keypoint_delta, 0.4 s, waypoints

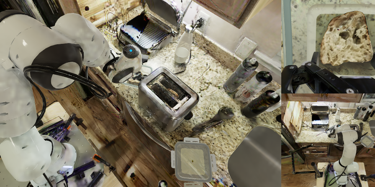R -32 860 552, 2 98 20, 97 3 -25, 88. Camera 872, 0 88 48, 100 0 0

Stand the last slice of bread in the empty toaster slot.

R501500499506501502498499504
